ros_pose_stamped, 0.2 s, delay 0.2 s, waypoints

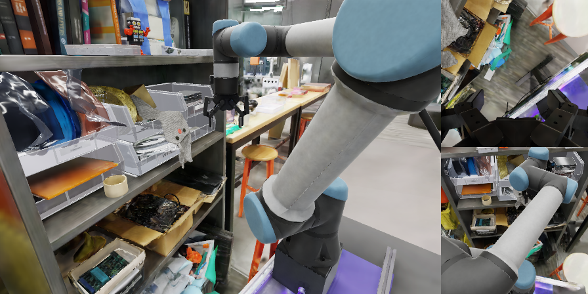R 325 3 554, -2 0 -100, -65 -76 1, 85. Camera -145 532 769, 63 -68 -38, -73 -68 0
pose: {position: {x: 0.3246, y: 0.0034, z: 0.5543}, orientation: {x: 0.937, y: -0.349, z: -0.010, w: 0.002}}
gripper: {position: 0.0849}

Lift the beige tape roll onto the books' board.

pose: {position: {x: 0.3640, y: 0.0691, z: 0.5251}, orientation: {x: 0.969, y: -0.225, z: 0.103, w: -0.001}}
